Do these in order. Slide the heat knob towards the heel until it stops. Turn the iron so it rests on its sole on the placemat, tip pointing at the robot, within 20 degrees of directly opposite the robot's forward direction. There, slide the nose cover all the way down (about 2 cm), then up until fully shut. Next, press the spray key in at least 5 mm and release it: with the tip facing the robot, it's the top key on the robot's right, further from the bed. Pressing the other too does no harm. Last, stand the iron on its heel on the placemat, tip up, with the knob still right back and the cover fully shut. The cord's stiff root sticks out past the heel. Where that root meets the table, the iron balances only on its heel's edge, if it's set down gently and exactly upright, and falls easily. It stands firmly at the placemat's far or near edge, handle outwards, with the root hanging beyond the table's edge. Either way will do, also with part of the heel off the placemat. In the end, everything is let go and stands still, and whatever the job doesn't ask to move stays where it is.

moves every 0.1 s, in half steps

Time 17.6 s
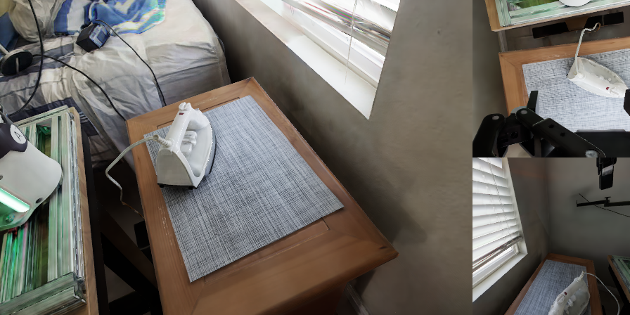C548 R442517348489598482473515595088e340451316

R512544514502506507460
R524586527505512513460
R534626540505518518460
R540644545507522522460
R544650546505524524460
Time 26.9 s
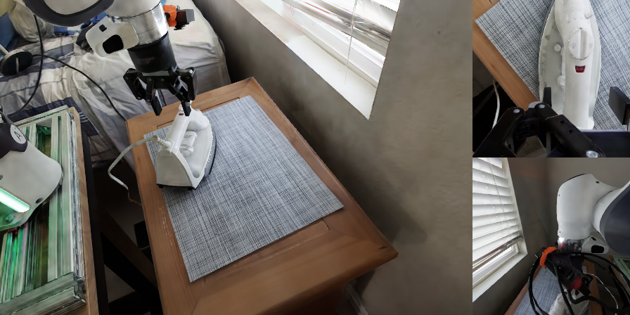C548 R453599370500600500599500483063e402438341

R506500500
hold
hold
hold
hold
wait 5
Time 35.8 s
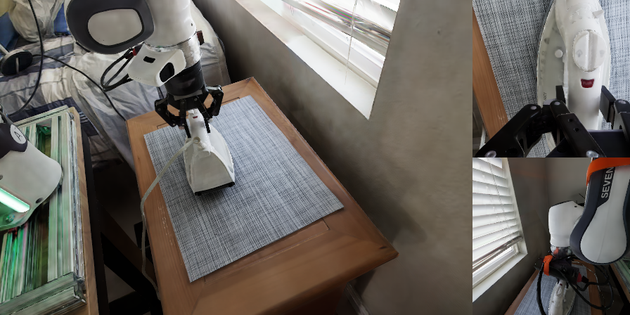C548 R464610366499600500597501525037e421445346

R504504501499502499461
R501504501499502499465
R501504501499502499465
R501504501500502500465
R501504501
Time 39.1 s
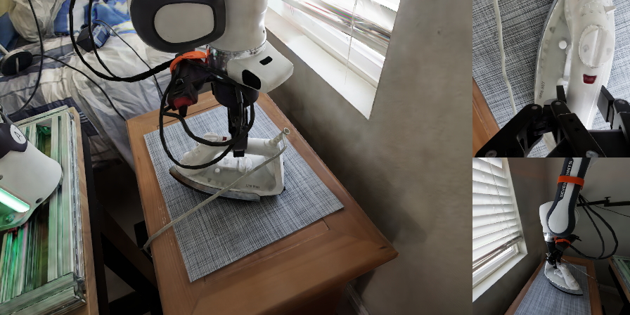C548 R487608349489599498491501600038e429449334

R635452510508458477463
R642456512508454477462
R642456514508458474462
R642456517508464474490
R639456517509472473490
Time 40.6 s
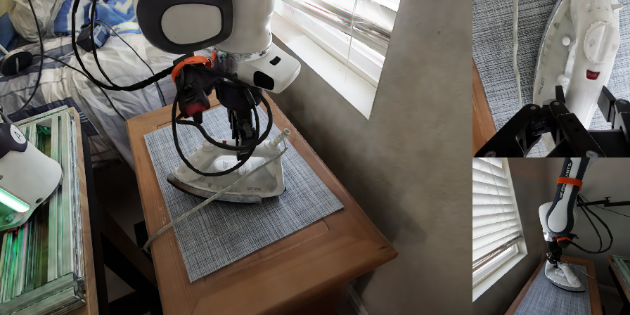C548 R487608348487599497478500597040e430449333

R500500500500500500490
hold
R497494506
R514488508503494494490
R523484508503494494490
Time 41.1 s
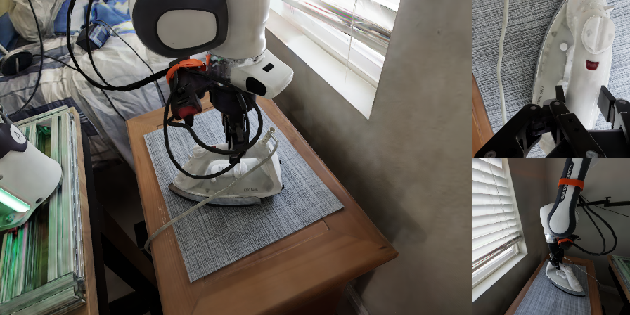C548 R483610347484599497480500598040e431449333

R523484508503494494490
R523484508503494494525
R523484508503494494525
R523484508503494494525
R519486506503494494517
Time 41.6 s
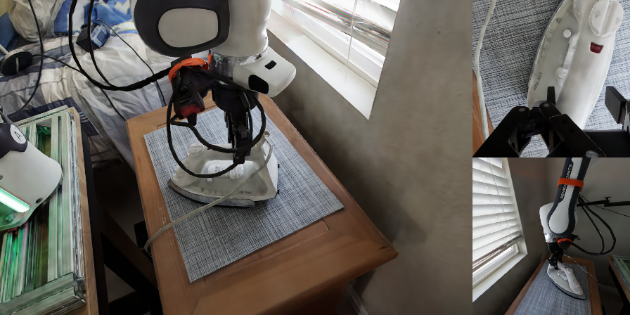C548 R486609348486599497480500598060e431449333

R510488504501494496509
R500490503
R494492500
R496492499
R494492497
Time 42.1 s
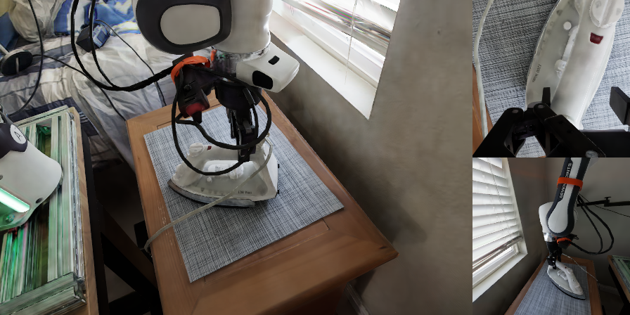C548 R487608348488599497477500597065e430449333

R494494497
R491496497
R491498497
R487498499501510496500
R484500499504518487500
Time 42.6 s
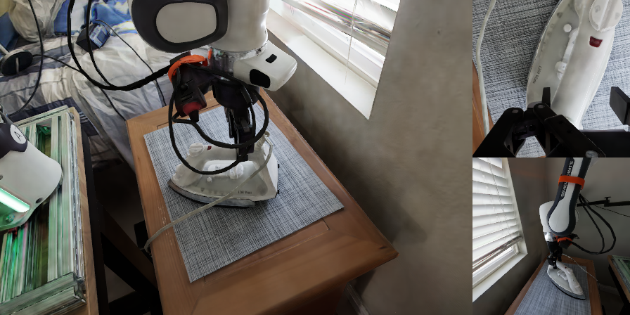C548 R486608348489599498478500598065e429448333

R486500501504522484500
R483500498504526481500
R483498495503530479500
R486498498502528480500
R489498498502520486500
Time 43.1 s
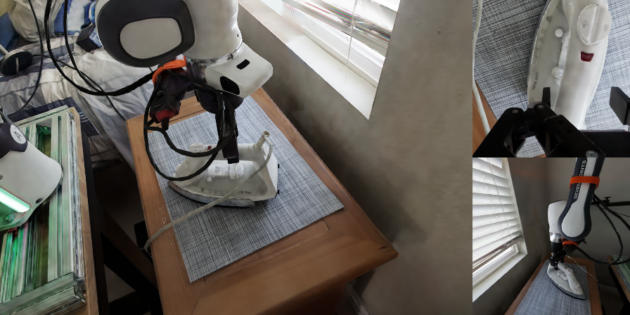C548 R483608348500600501492499600065e427447334

R496496499500512492500
R503496497500506494500
R506498497
R506500497
R504500496
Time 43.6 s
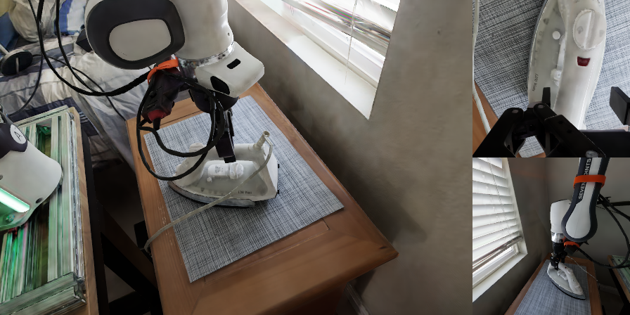C548 R483607348503600501494499600065e425446334

R503502497
hold
hold
hold
hold
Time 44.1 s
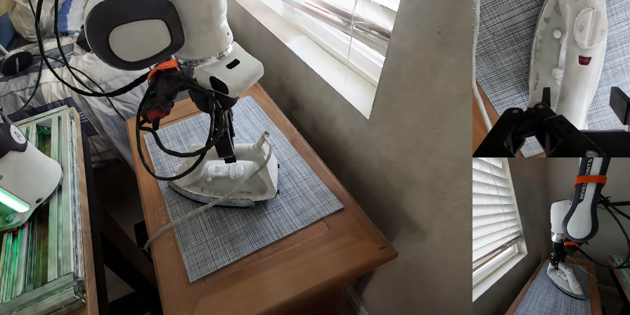C548 R483607348504600501495499600065e425446334

hold
R493506499500506503500
R486510498499512504500
R479514497500516506500
R474516495500518506500
R474518495500518506500
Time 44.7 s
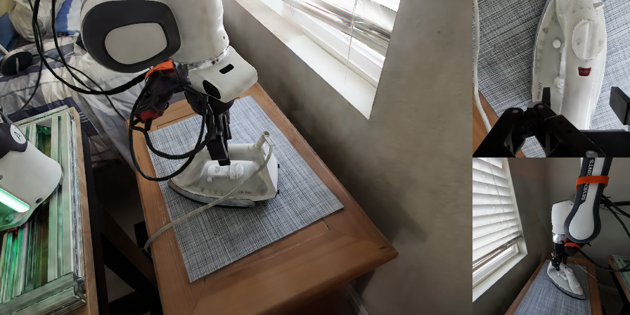C548 R480609347502600501503499600065e425446335

R474518495499520507500
R483516498499516504460
R492512500500510503460
R496510502501506501460
R499508501501504501460
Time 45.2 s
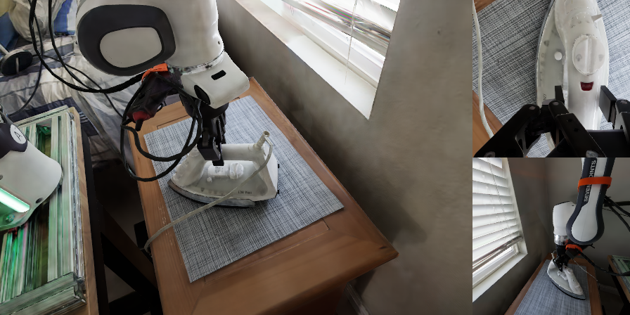C548 R477610347500600500509500600038e426446335

R500508500501504501460
R500508500501502501465
R500508500501502501465
R500508500500500503465
R500508500
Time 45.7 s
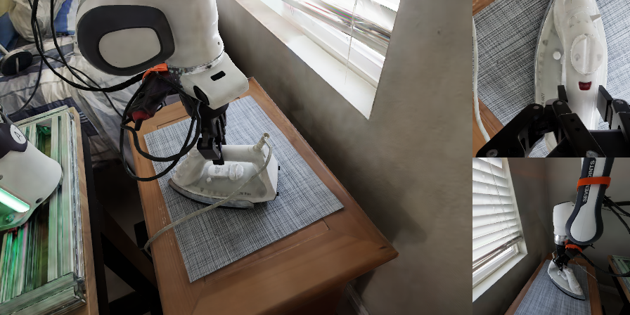C548 R477610347501600500511500599035e426446336

R499508501
R499508501
R499508501
R493482499
R487458496
